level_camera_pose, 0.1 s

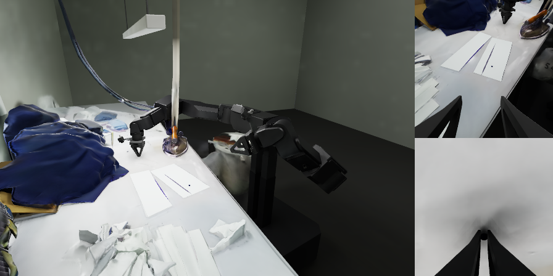R -381 573 1300, -1 100 -1, -1 1 100, 8. L 102 334 820, -74 51 44, 52 0 86, 50. Base. Camera 585, 0 34 94, 100 0 0
R405643575499600499499501600008 L525583455426551544552500586050 B500500500

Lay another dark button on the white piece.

R405644575500600500499500600000
